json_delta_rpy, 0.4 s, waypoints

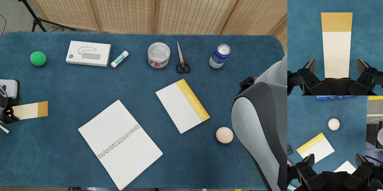R 327 -248 318, 0 1 -100, -100 0 0, 85. L 374 528 42, 0 0 -100, -97 -24 0, 85. Camera 149 6 851, 37 2 -93, 7 -100 1

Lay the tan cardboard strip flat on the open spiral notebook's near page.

{"left": {"position": {"x": -1.9, "y": 1.1, "z": -33.6}, "rotation": {"roll": -0.1, "pitch": 0.0, "yaw": -0.1}}}
